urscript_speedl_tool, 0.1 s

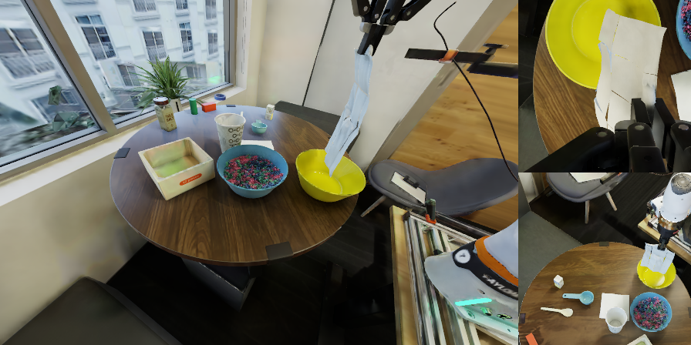R 175 7 326, 3 100 2, -99 2 14, 9. Camera 324, 7 67 74, 100 -10 0

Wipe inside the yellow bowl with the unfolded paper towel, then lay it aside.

speedl(in_tool([-0.004, 0.001, -0.002, 0.01, -0.01, -0.04]), a=5)
rq_move(255)
